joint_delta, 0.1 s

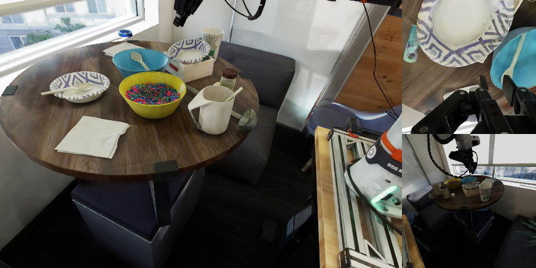R joints 26 19 -46 -104 38 133 -34, 688 -146 168, 36 14 -92, 7 98 17, 27. Camera 352 534 364, 22 -71 -66, -92 -38 10

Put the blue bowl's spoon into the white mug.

R453681524750478310727501
